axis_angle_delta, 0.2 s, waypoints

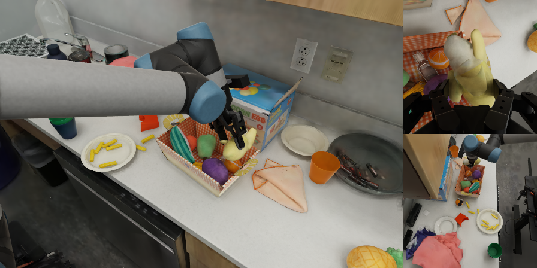R 570 -172 173, -5 -45 -89, -30 -84 45, 62. Camera 105 -404 672, 60 43 -68, 58 -82 0

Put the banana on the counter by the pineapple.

position: -1.3 -4.0 6.1; rotation: -0.08 -0.89 0.45 8.3; gripper: 2.3
